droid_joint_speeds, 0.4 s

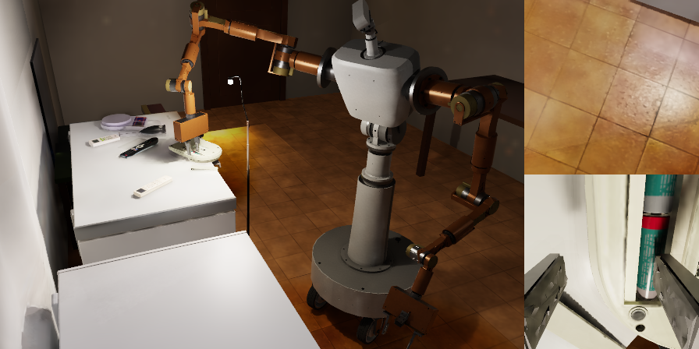R joints 41 21 -44 -96 101 58 118, 590 -558 55, 0 1 -100, -99 -14 0, 40. L joints 73 98 -93 -81 9 44 -17, 528 457 -315, 49 -1 -87, 0 -100 1, 84. Base. Head -53 46. Camera 1599 945 850, -61 -65 -45, -73 69 0

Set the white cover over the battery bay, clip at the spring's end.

[0.30, -0.23, -0.01, -0.03, 0.01, 0.32, -0.16, 0.53, 0.00, 0.00, 0.00, 0.00, 0.00, 0.00, 0.00, 0.00, 0.000, 0.000, 0.003, 0.00, 0.00]
